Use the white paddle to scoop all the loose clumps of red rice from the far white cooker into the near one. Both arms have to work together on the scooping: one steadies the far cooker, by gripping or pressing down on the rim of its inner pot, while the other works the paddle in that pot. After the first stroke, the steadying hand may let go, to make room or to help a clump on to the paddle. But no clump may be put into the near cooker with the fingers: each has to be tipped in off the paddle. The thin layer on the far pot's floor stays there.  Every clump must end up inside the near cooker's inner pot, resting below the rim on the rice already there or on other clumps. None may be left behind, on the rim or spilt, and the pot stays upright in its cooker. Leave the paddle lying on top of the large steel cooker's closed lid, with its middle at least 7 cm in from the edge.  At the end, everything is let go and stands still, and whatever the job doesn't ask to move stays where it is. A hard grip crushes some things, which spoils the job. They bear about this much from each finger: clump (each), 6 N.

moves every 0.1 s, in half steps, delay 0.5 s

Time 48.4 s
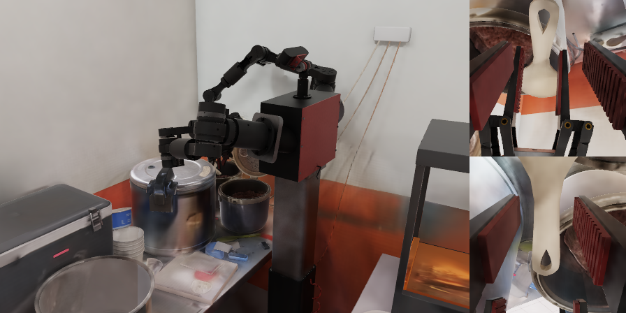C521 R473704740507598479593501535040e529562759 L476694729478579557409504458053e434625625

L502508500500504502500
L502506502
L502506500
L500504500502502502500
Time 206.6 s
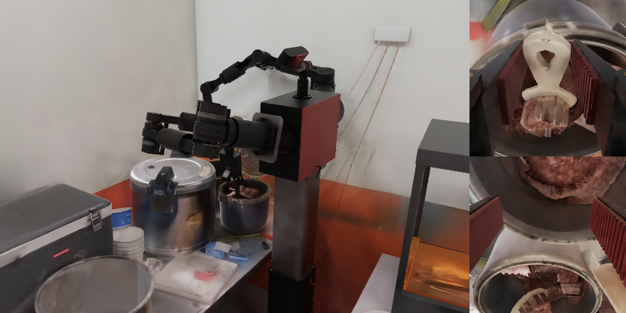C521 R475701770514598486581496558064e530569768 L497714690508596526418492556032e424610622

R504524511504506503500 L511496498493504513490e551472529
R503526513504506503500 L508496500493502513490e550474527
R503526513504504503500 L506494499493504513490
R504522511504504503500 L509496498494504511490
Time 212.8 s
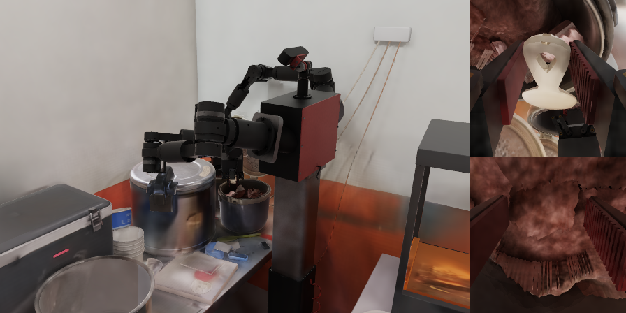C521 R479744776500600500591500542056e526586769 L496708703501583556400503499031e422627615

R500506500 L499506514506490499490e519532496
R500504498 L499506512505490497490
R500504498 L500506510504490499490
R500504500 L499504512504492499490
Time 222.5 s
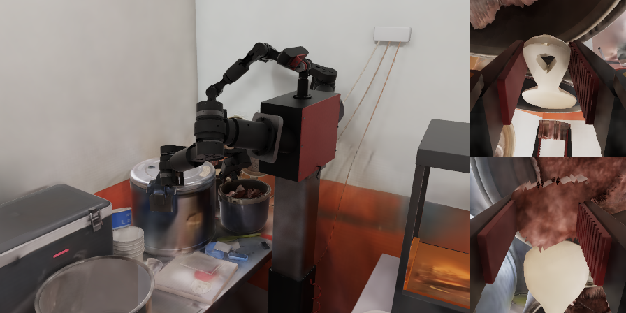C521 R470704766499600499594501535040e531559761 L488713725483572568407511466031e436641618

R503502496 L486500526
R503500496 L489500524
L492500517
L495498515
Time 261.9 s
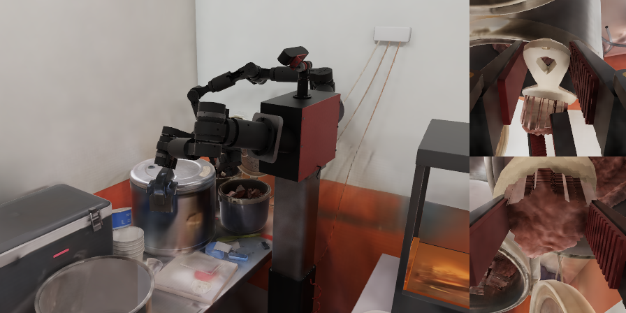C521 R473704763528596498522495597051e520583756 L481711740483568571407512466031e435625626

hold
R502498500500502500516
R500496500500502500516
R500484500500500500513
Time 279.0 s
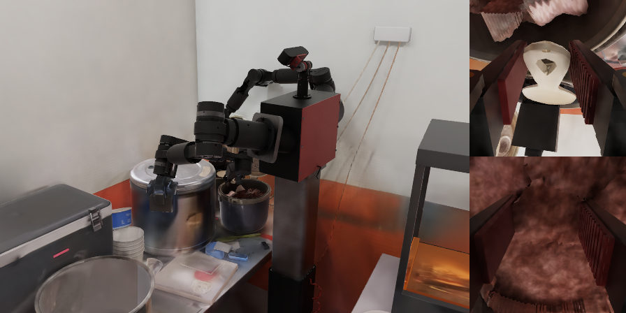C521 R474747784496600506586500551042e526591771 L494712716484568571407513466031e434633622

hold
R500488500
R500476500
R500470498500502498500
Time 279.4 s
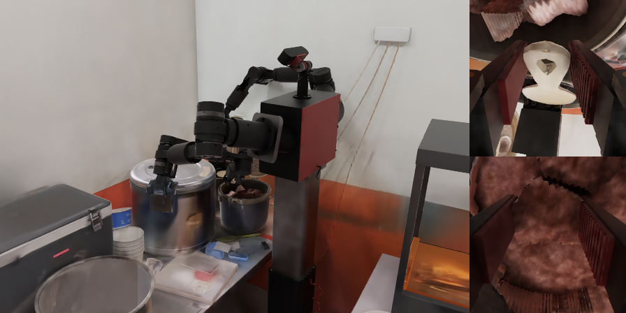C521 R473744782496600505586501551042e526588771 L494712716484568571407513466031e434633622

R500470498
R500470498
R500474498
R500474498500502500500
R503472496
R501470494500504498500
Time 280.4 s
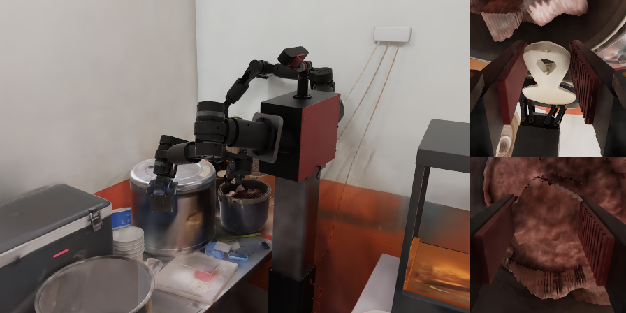C521 R474734781497600505587500550042e528580770 L494712716484568571407513466031e434633622

R499480494500502498500
R498476489500504498500
R499474487
R499472487500504498500
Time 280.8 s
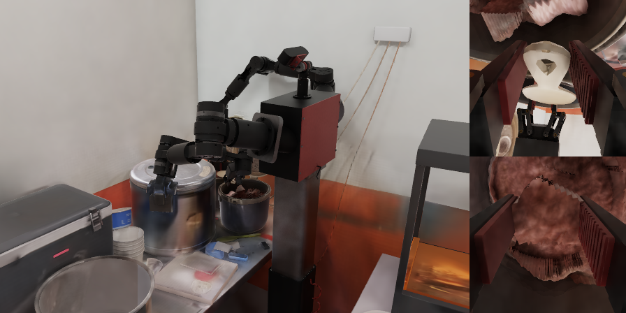C521 R474728780498600505588499547042e528575769 L493712715484568571407513466031e434633622

R501472486
R499472487500504498500
R498482491
R496484489
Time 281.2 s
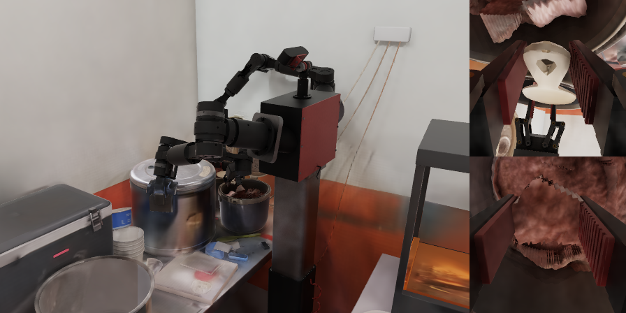C521 R475724779500600506589498545042e529572767 L493712715484568571407513466031e434634621

R495480483500502498500
R494478480
R494480480500502498500
R494478480500504498500
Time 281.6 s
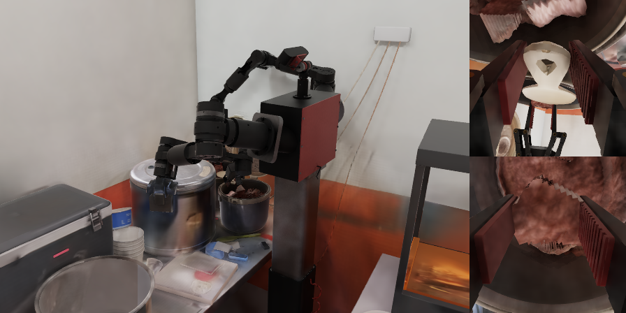C521 R475718777502600506591496542042e529568765 L493712715484568571407513466031e434634621

R494478480
R493482484 Le503510496
R494482482500502500500 Le503512496
R494480480500504498500
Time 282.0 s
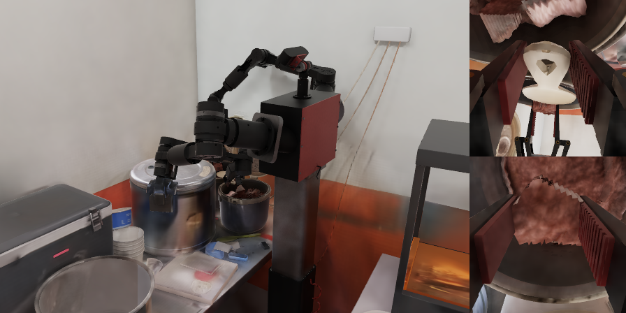C521 R474715773503600506591495541042e529566763 L493712715484568571407513466031e434634621

R494480478
R494480480500502500500
R494478480500504498500
R494478480
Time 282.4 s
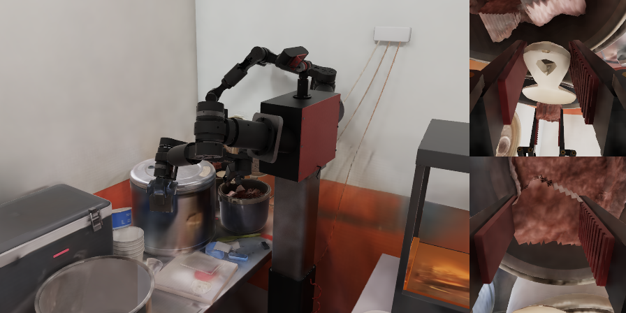C521 R473710770504600506592494539042e529564760 L493712715484568571407513466031e434635621

R494482482
R498492491 L496500511
L489502522
L486502526
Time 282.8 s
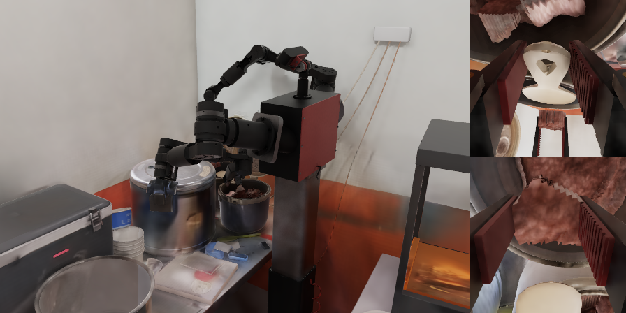C521 R472706766505600506593493537042e528562757 L493712715484568571407513466031e434635620

L486500528
L488500528502498500490
L488500526
R500500498 L486500526
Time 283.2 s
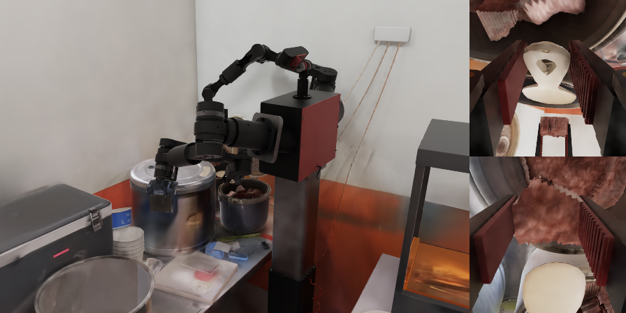C521 R471704763506600507593492536042e528560755 L492712717483568571407513466031e434635620

R501500496 L489500524
R503502495 L488500526
R503502495 L488500526
R503502496 L489500522
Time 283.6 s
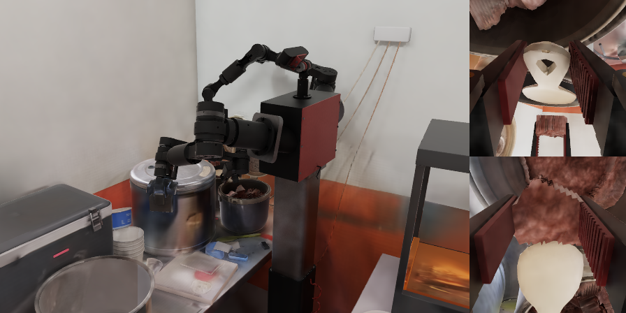C521 R471704763506600507593492536042e528560755 L489712722483568572407513465031e434634621

R503502496 L490500520
L492500517
L493498515
L495498515
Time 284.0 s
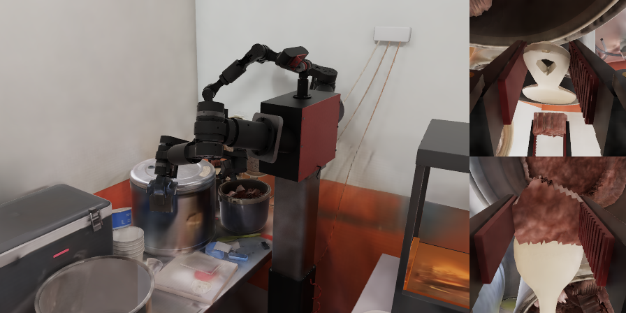C521 R472704762506600506593492536042e528560755 L487713728482567572407513465031e434633622

L495498515
L495498513
L496498511
L496496509
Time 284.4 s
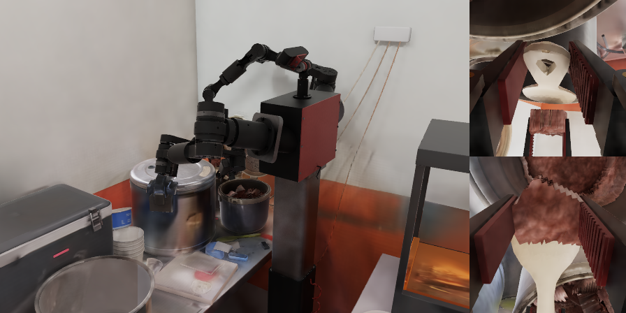C521 R472704762506600506593492536042e528560755 L485713732482567572407513465031e434632623

L494498509
L496498507
L496498507
L498498508
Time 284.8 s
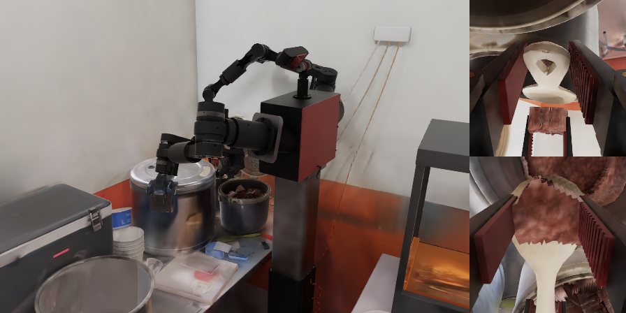C521 R472704762506600506593492536042e528560755 L483712734482567572407513465031e435631623

L497498505
L499498506
L499500506
L497500504
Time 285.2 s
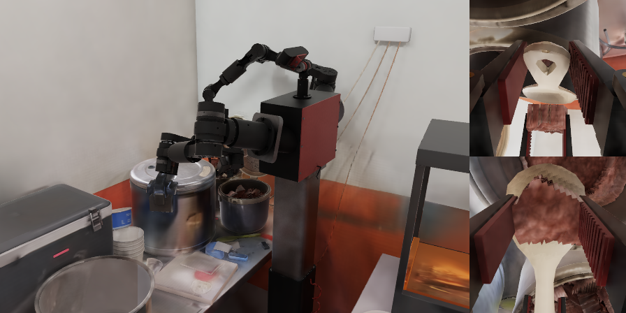C521 R472704762506600506593492536042e528560755 L482712736482567572407513465031e435630624

L497500504
L499500504
L499498504
L499498504
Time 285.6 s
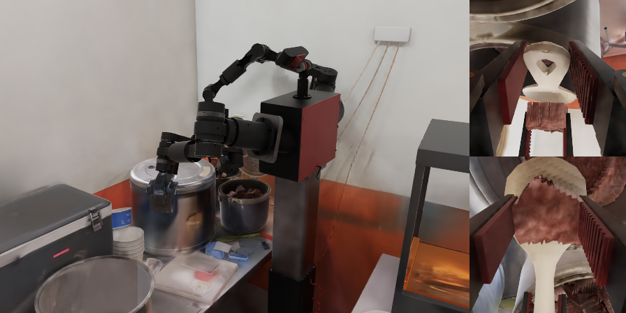C521 R472704762506600506593492536042e528560755 L482712737482567572407513465031e435630624

L497498505
L497500505
L499500504
L499500504
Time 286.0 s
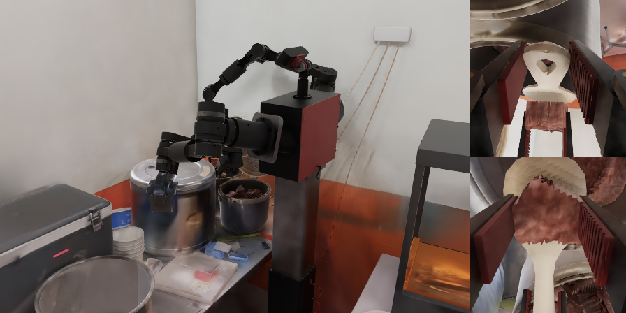C521 R472704762506600506593492536042e528560755 L482711738482567572407513465031e435630624

hold
hold
hold
hold
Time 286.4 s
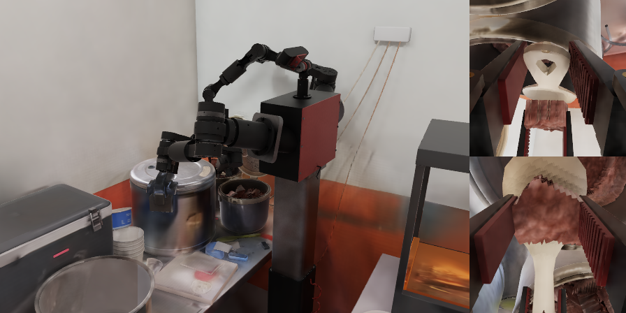C521 R472704762506600506593492536042e528560755 L481711739482567572407513465031e435630624

hold
R500498500500502500530
R500494500500502500530
R500484500498500498522
R500474500499500496505
R500476500
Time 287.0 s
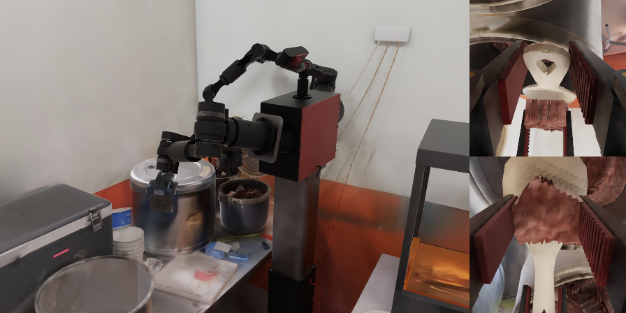C521 R472704762506600506593492536042e528560755 L481711739482567572407513465031e435629624

R498476500499500496500
R500472500
R496472499499500496500
R500484498
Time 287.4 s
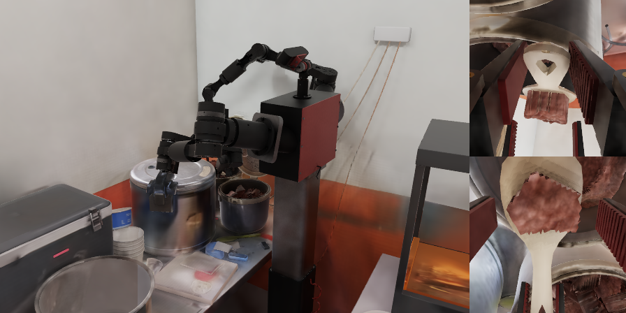C521 R473702762508599506593490535071e528559754 L481711739482567572407513465031e435629624

R498494500 L506498491
R500498500 L512496480
L516498475
L518498475498500500490
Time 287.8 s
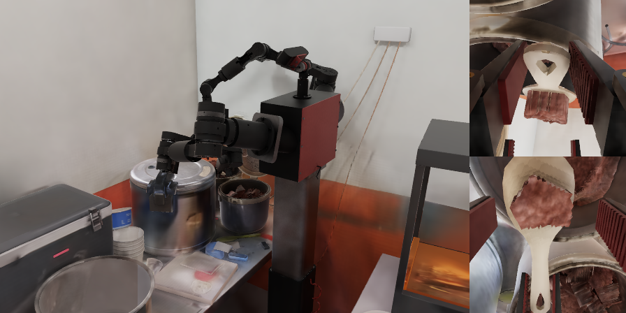C521 R473697763510599506593488535071e529559754 L481711739482567572407513465031e435629624

L515496477496500499490
L512496484
L512498484
L513498478498500498490
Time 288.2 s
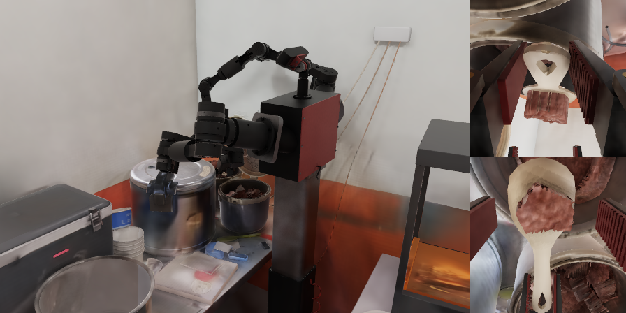C521 R473695763511599506593488535071e529558754 L483711737483567572407513465031e435630624

L518498475
L516496475496500497490
L516496475
R500500502 L512496484
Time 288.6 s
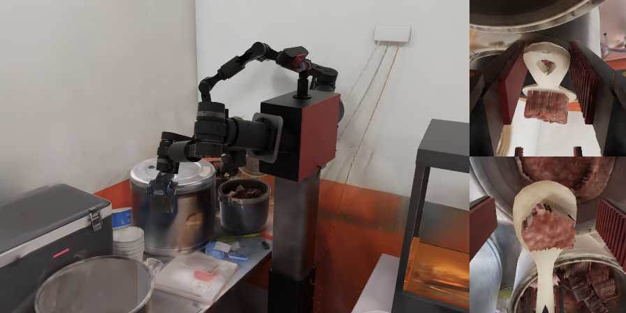C521 R473695763511599506593488535071e529558754 L486710733483569570407513465031e435630624

R500500502 L512498484
R499500504500502502500 L515498479498500500490
R499500504 L518498475
R501500504 L517496477496500497490
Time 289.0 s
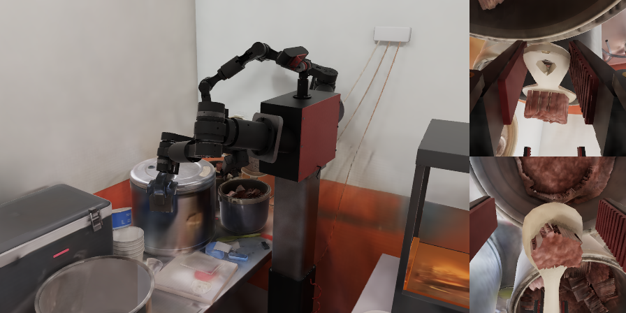C521 R473695763511599506593488535071e529558754 L490710728484570569407513465031e435630624

R501500504 L517496477
R499500504 L510498484
R499500504502502500500 L512498482498500500490
R501500504 L515496479
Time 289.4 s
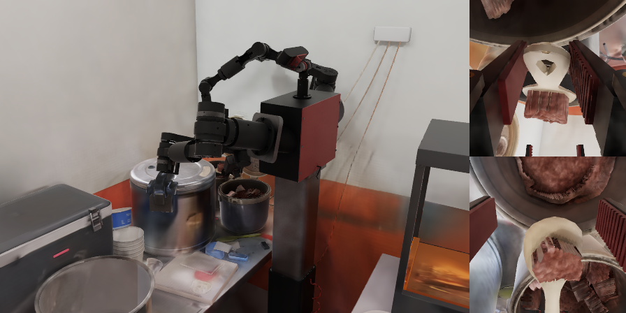C521 R473695763511599505593488535071e529558754 L491709724484571569407513465031e435630624

R501500506 L517496477496500497490
R501502506 L516498475
R499500506502502500500 L515496477
R499500504 L512498482
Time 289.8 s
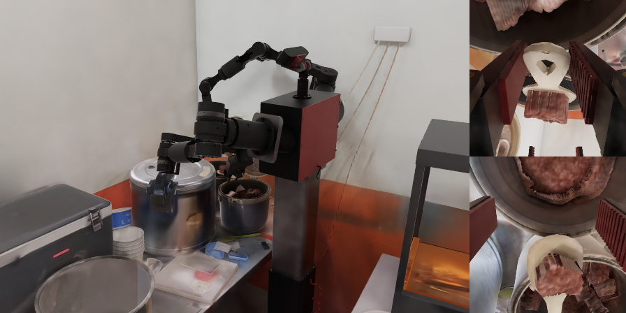C521 R473695763511599505593488534071e529558754 L494708719484572567407513465031e435631624

R501500504 L512500482496500497490
R501500506 L513500478495500497490
R499500506 L516500475495500497490
R499500506500502502500 L516500475495500497490
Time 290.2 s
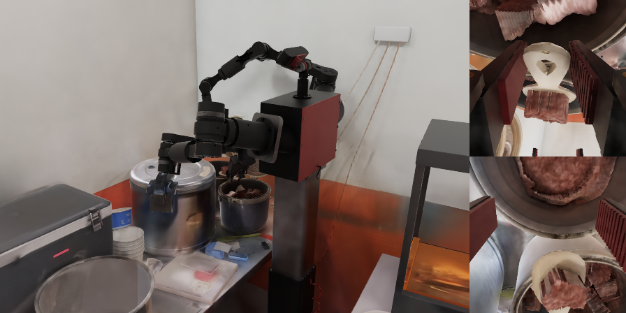C521 R473695763510599506593488534071e529558754 L497708715485574566408514464031e436631624

R501500506 L516500475495500495490
R501500504 L510500484e501514494
R499500504 L508502483496500497490e502516492
R501500506502502500500 L511504476495498495490
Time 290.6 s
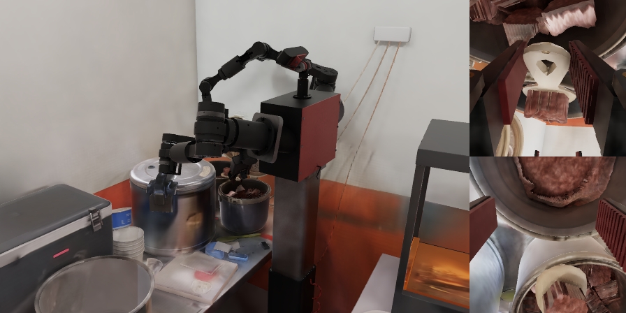C521 R473695764510599506594488533071e529558754 L500708711486575564408514464031e436631624

R501502506 L514504474495498495490
R499500506 L516504473493500494490
R501500506 L516504473493500494490
R501500504 L508502483
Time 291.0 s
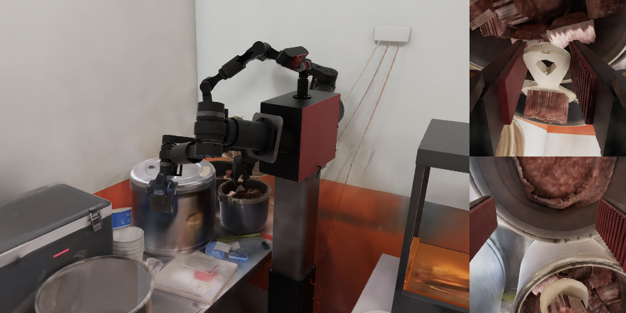C521 R473695765509599506594489533071e530558755 L502708706489578562408516464031e436633623

R499500504502502502500 L510502484495500495490
R499500506 L511504478493500492490
R501500506 L512504474493500492490e499520487
R501500506 L514504472493500494490e501522488
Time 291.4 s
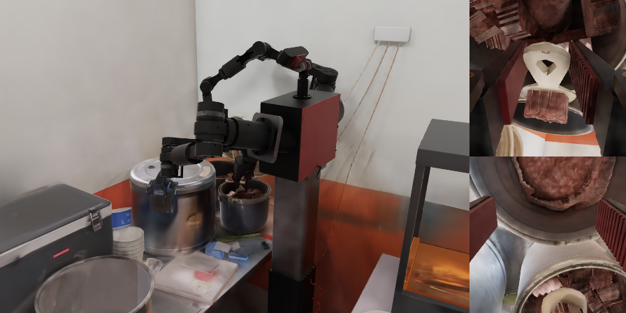C521 R472695766509599506594489532071e530558755 L505709701491580559409517462031e436634623

R501500506 L514504474493498494490
R500502508502502500500 L513506476491498492490
R500502508 L516506475490500490490
R501500506 L514506474490500490490
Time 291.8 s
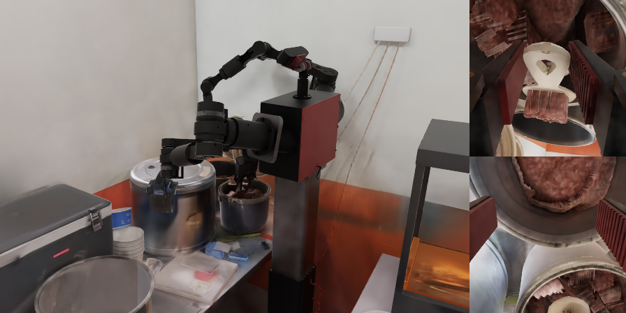C521 R472695766508599507595490531071e530557755 L508709697495583555410520462031e436635622

R501500506500502502500 L514504474492500490490
R500500510502504502500 L513504478487498485490e494522480
R501500515 L514504482482498480490e490522478
R501502515502502500500 L510502490480496479490
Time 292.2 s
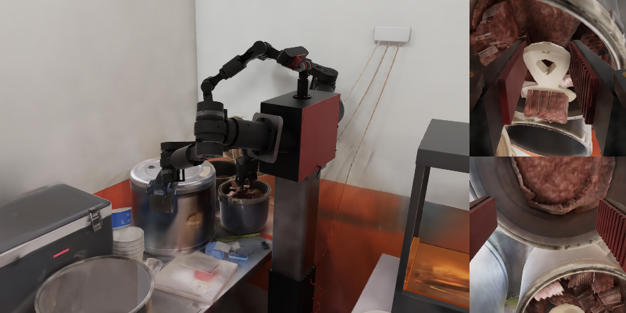C521 R472695767508599507595490530071e530557756 L511710692498586551411522460031e436638620

R499502514502504502500 L503498495480496479490
R500510518504506503500 L500496500485498483490
R501516523504506503500 L495494503488498487490
R501520523503506505500 L495496503488498489490
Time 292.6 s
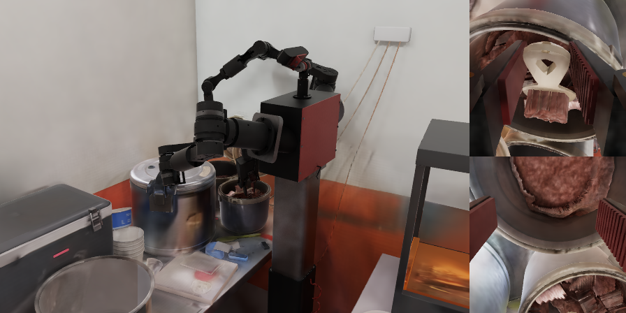C521 R472695769507599507595491528071e531557756 L515711686507590543413527459031e434641617

R502516519504504503500 L497496504491498492490
R502516519504504503500 L497496504493498494490
R500518520504506503500 L498498502493500494490
R504522521504506503500 L497498504495500495490
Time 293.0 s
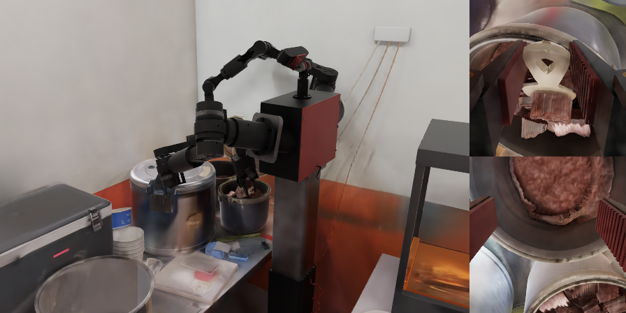C521 R472696772506599509596492525071e531557757 L516711685519593531417532454031e431641614

R503522523504506503500 L497496504495498495490
R504520521504506503500 L498496502495498495490
R502520521503506505500 L500496500
R502522521503506505500 L500496498
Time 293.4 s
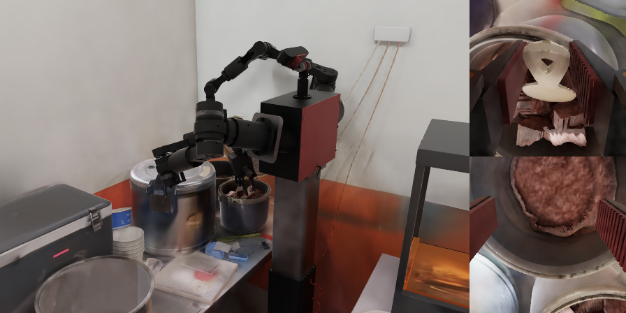C521 R472700776503599511597494522071e531558758 L515710686524594525419534451031e430640614

R503522523504506503500 L500496498
R501520523504506503500 L498496498
R502520521504506503500 L501496496498500500490
R502520521504506503500 L501494494
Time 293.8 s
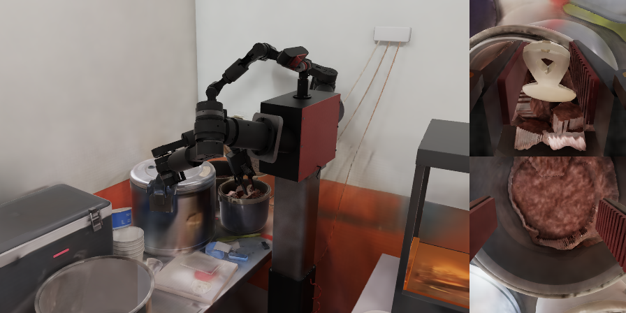C521 R472704780501599514598497517071e530559759 L515710686527594522421535450031e430640614

R502522521504506503500 L501490494
R502522521504506503500 L499488494
R502522521504506503500 L501488494e501506496
R502520521503506505500 L501490494e501508496
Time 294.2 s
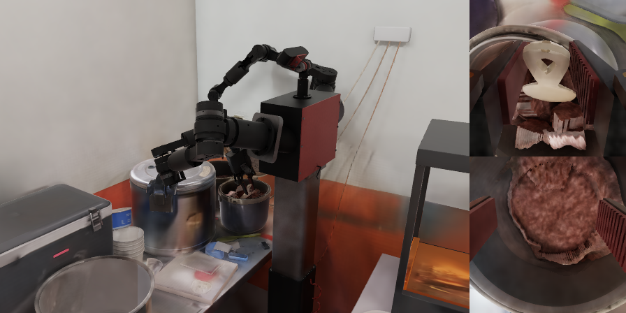C521 R472708785499599516599499513071e530561760 L515709686527594522421535450031e430640614

R503522517503506505500 L502490492
R501524513504506503500 L502490492
R500524510504506503500 L502488492
R500522508504506503500 L502490492
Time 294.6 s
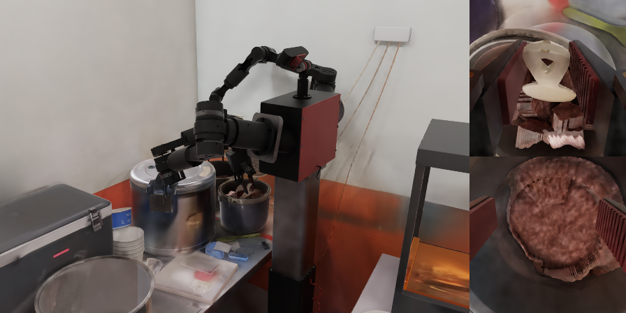C521 R472712789498598519600501508071e529564760 L515707685527594521421534449031e430639615

R500520508504506503500 L501490494
R500518508 L501492494
R501512506502502502500 L501494496
R501512504502504502500 L501494496
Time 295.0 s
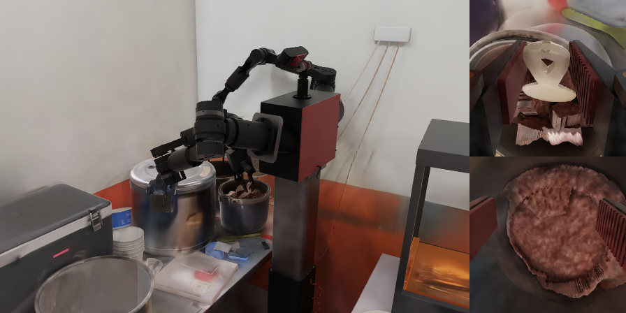C521 R472717792496598521600504503071e528566760 L515705683527594521421534449031e429639614

R501512504502504502500 L501494496
R499512504 L501494496
R501512504502502500500 L501494496
R502510502502504502500 L498494498
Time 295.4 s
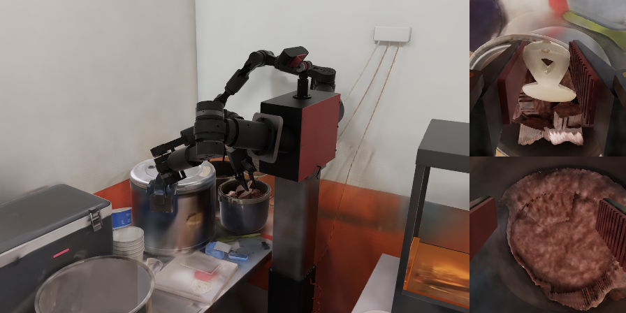C521 R472721794494597523600506500071e527569760 L516703682527594521421535449031e429639615

R500510502 L498496498
R502508502502502500500 L500496498
R499508504 L501496496
R499506504502502500500 L501496496e503510496
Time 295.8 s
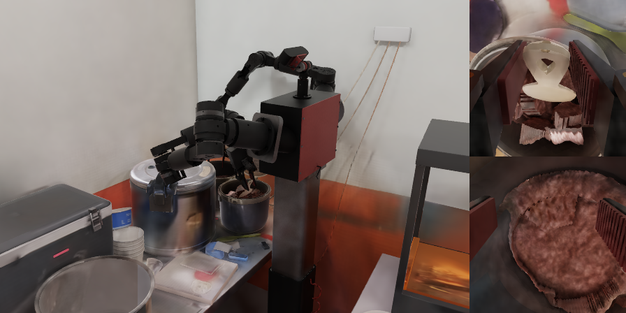C521 R472723795494597524600507498071e526570759 L516702681527594521421535450031e429639615

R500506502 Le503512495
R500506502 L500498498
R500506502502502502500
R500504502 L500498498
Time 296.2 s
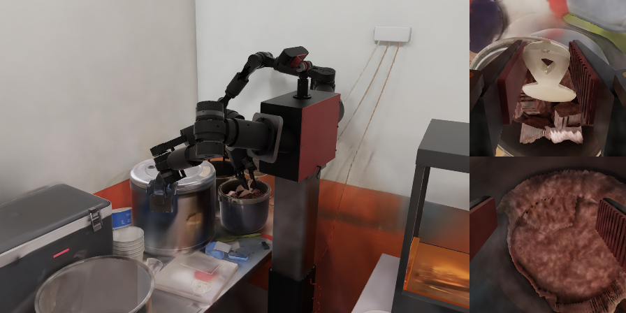C521 R472725795493597525600508496071e525571758 L516701681527594521421535450031e429638615

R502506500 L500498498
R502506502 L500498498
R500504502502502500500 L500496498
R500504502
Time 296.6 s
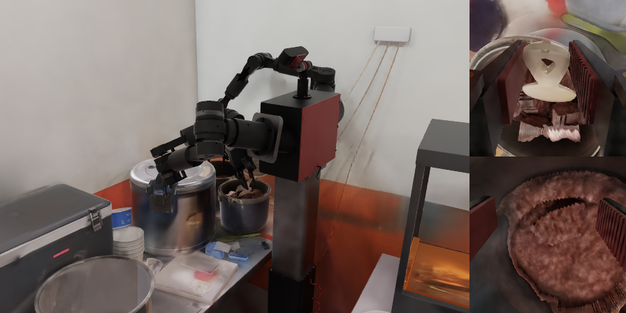C521 R472726795493596526599509495071e525572758 L515700680527594521421534449031e429639614

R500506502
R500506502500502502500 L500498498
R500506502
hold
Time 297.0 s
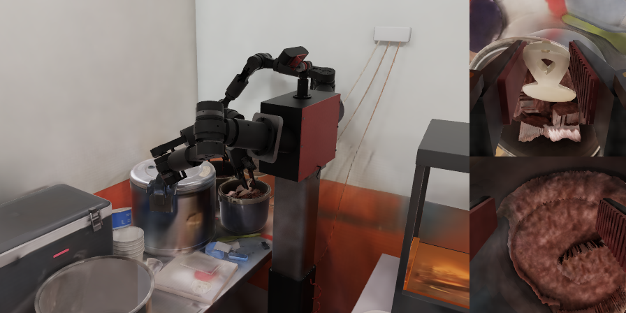C521 R472727795492596527599510494071e524573757 L515700680527594521421534449031e429639614

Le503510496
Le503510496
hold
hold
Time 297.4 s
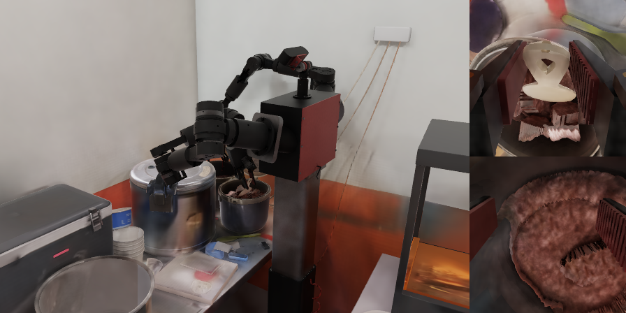C521 R471728796492596527599511493071e524574757 L515700680527594521421534449031e429639614

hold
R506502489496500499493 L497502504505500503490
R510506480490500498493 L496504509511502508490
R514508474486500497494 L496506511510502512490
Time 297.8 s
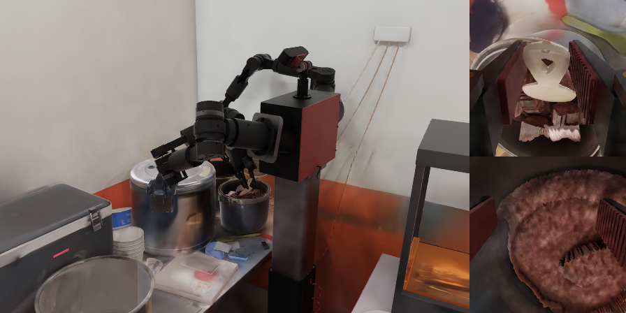C521 R472728796492596527599510493071e524574757 L515699679527594521421534449031e430640614

R514508474486502497500 L496506511510500512490
R513506476489502496500 L498506510510502510490
R513506476489500496500 L498506510510502510490
R511508476486500497500 L496506511512500511490e514512501
R513508476486502497500 L496506511512502511490e516514501
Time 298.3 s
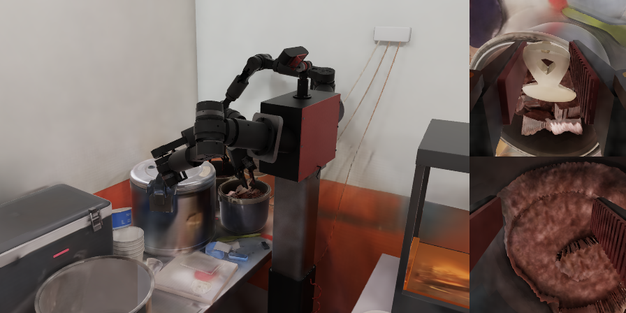C521 R473729793493597523599509493063e525574759 L515700681524594525420534451031e430640614

R514508474486502497500 L498508510510502510490
R511506478488500498500 L498506510510500510490
R510512482490502498500 L495506513512500513490
R510518482490502498500 L494508517513502515490
